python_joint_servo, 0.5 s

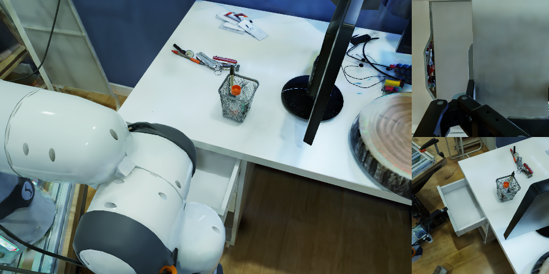R joints -19 88 -7 -105 78 85 -103, 297 110 -112, 16 99 1, 0 -1 100, 82. Camera 362 -338 748, 5 63 -78, 100 -9 0
arm.servo_j([-0.339, 1.536, -0.121, -1.828, 1.359, 1.480, -1.790])
arm.gripper.move(0.082)

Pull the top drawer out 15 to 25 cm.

arm.servo_j([-0.250, 1.359, -0.149, -2.036, 1.461, 1.671, -1.764])
arm.gripper.move(0.088)
